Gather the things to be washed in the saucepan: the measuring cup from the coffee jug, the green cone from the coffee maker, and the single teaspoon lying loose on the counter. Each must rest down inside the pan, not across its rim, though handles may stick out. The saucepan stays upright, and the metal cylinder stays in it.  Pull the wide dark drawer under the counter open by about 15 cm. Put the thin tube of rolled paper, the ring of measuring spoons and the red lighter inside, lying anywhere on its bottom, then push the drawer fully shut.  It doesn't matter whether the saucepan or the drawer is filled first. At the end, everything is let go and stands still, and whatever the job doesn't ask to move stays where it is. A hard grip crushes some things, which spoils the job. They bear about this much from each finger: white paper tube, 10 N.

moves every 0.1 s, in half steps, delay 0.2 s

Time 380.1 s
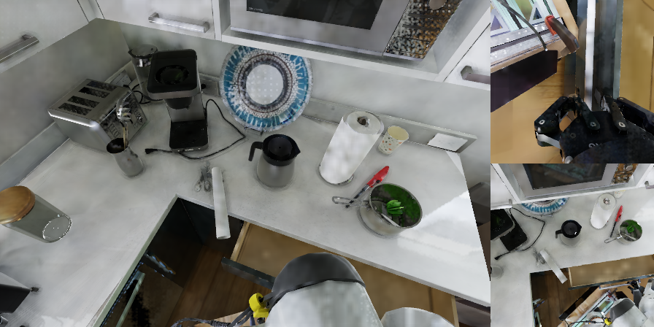C554 R587723253485586549529457585037e523575243

R489346506472508499500
R502336554471508484518e333484281
R521330593471508468518e343496328
R541348635480508451514
R546380657488506445500
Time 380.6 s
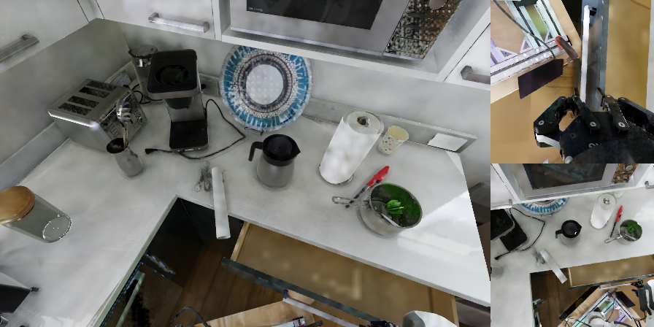C554 R585709249478591536530471591040e511569222

R546416660491502446500
R548438656490498448500
R555446657488494449500
R562446660488490452500
R572446661485486456500
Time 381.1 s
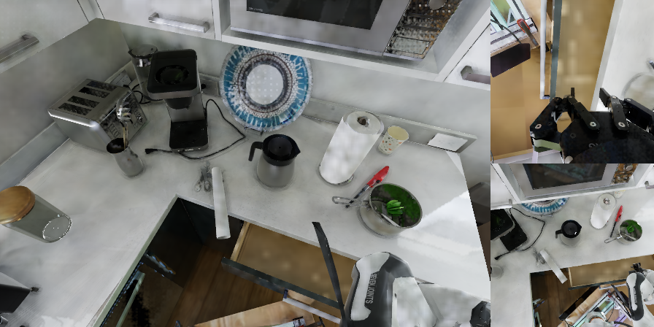C554 R595683279509596527521472594055e496569213

R583444665486484458500
R592446669483480461500
R596448673483478461500
R599452678483474464500
R601454682482470467500
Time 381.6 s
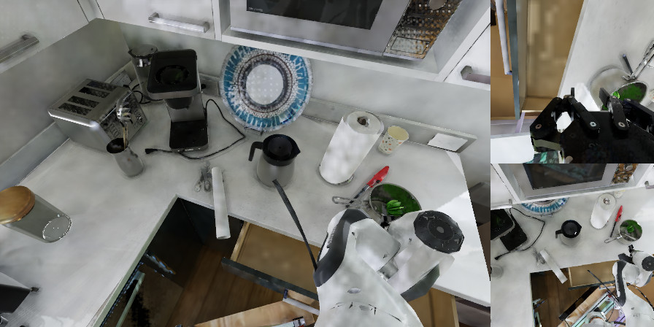C554 R605673307529593521503477597055e502568227

R602460684482464471500
R602464684479460475500
R602472684477454478500
R600478685477450483500
R593500688478442489500
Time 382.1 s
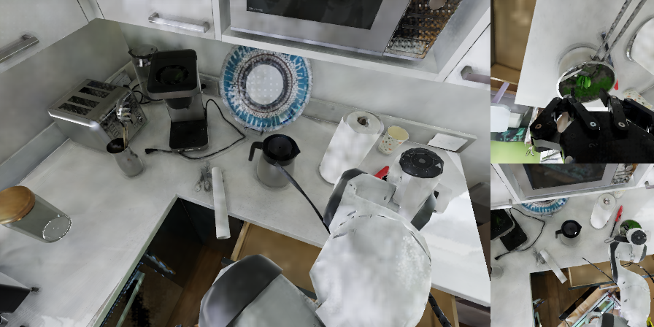C554 R621666337540590519480489597055e514573248

R586522692481436494500
R571554677487434500500
R560578661491436505500
R545574628496448505500
R536556604498458505500
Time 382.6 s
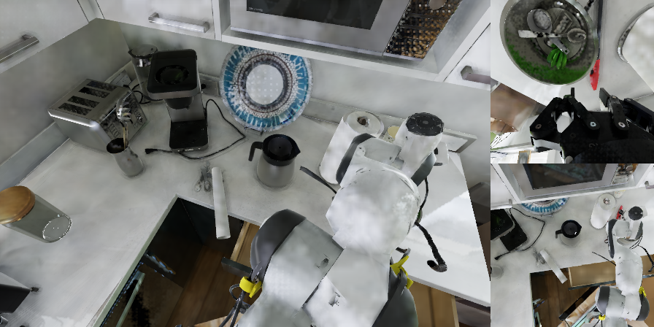C554 R633671365535591521445502584055e528587268

R524522573501474502500
R515494553504484498500
R507476537505492497500
R500470530504494498500
R497472524504496498500
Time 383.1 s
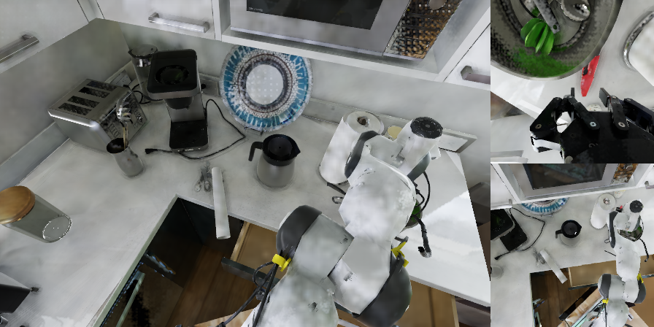C554 R639684377528593525430502571055e539602277

R496476522
R496484518
R497492511
R500498504
hold
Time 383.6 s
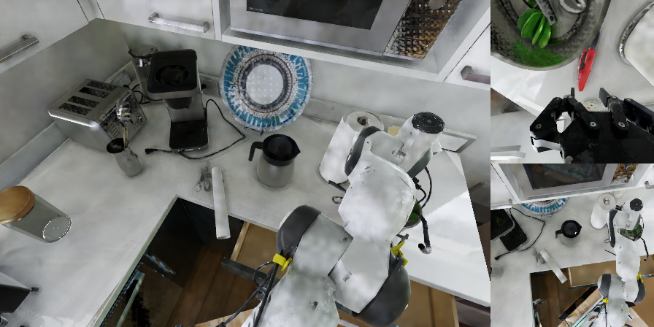C554 R639680380528592527429501570055e539603277

hold
hold
hold
hold
hold
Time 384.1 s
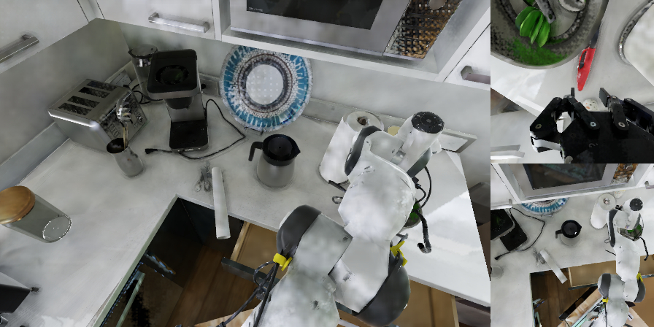C554 R639680381528592527428501570055e540604277

R500522500
R500544500503502501500
R500574500
R501594502
R503594501
R502588499
R502564499
R500546500505502497500
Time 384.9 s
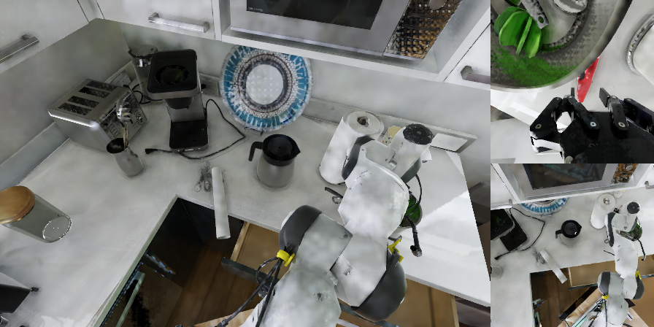C554 R638694381526593526429500570055e541608279

R499522498505502497500
R499508498
R498500496504500498460
R498498496504500498460
R498498496504500498460
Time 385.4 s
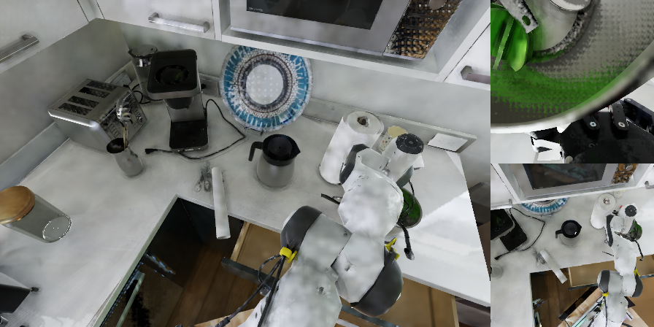C554 R639701381526593527429500570053e543611281

R498498496503500496460
R497500495503500496467
R494500494502500499467
R493500492500500500467
R493500492
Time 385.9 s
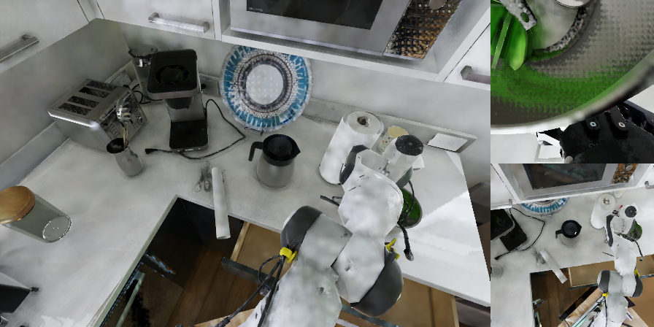C554 R639701382528592529429499570033e543611281

R495484496504506503490
R499466498509510504490
R504440500517520507490
R508416502523528508490
R508414502523528508490
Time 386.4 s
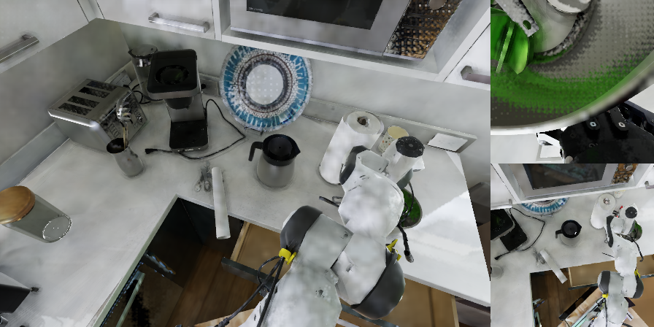C554 R639700381527591530430497572033e542609280

R504420503521526509490
R499448503515520508490
R497472504510514506490
R497490506505508504490
R498496508504506503490
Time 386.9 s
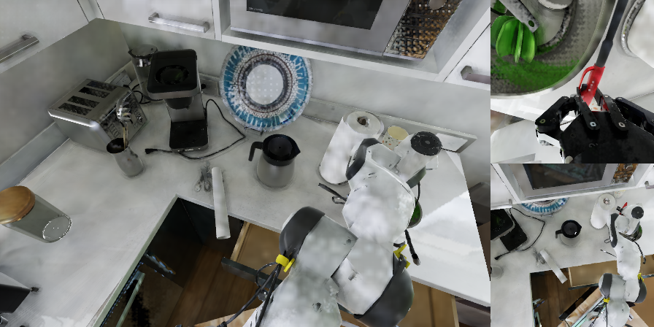C554 R641687380528589536440486579033e540603276

R500496509503506501490
R500494509503506501490
R502494508
R503496505
R503496505
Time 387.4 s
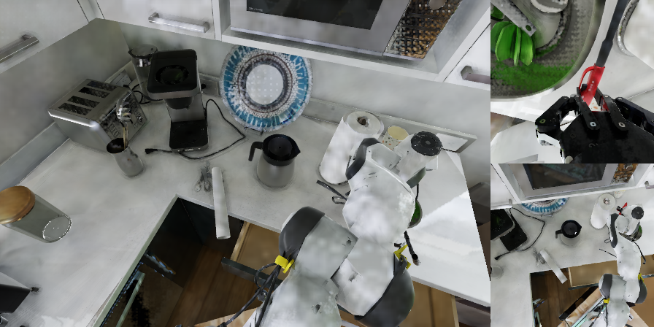C554 R640687381528589537442485580033e540602276

R505496504
R505496504
R504496503
R504498503
hold
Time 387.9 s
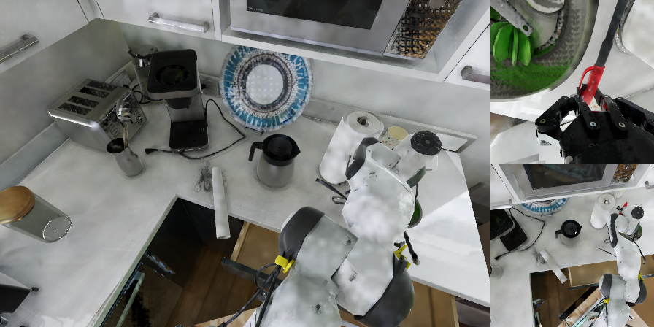C554 R640686381528588537443484581033e540602276

hold
R502504499
R502504499
R502504499
R502504499
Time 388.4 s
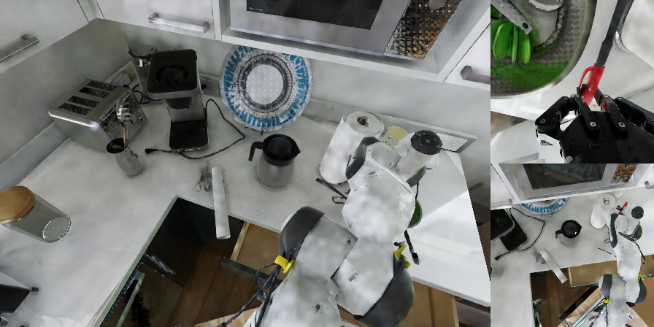C554 R640686381528588538443484581033e540602276

R500504500
R500504500
hold
hold
hold
hold
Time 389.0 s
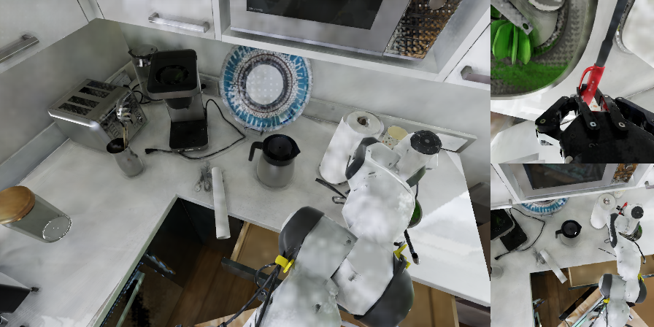C554 R640686381528588537443484581033e540603276

hold
R492484493507508505490
R482466487513514511490
R462430468525530521490
R443398449534542529490
